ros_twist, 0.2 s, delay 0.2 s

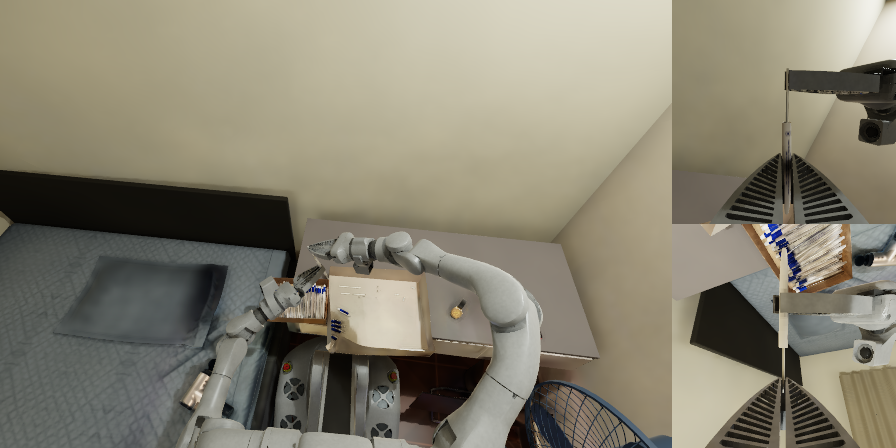R 603 125 329, 28 81 -51, -93 37 7, 1. L 580 97 242, 66 -73 20, -71 -51 49, 9. Camera -45 3 1295, 62 4 -78, 9 -100 1

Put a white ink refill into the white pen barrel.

right_twist: {linear: {x: -0.008, y: -0.008, z: -0.021}, angular: {x: 0.00, y: 0.00, z: 0.00}}
right_gripper: {position: 0.000}
left_twist: {linear: {x: 0.000, y: 0.000, z: 0.000}, angular: {x: 0.00, y: 0.00, z: 0.00}}
left_gripper: {position: 0.003}
